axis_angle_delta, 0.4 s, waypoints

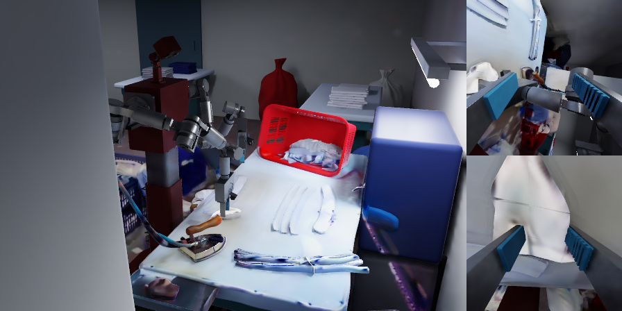R 349 -73 28, 0 0 -100, 6 -100 0, 51. L 401 10 280, 31 -85 -43, 15 -40 90, 73. Camera 953 -1612 899, -32 88 -34, 94 34 0

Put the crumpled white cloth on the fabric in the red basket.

right position: 0.0 0.0 -0.3; rotation: 0.76 -0.55 -0.33 0.1; gripper: 0.0
left position: 0.0 0.0 0.0; gripper: 7.4
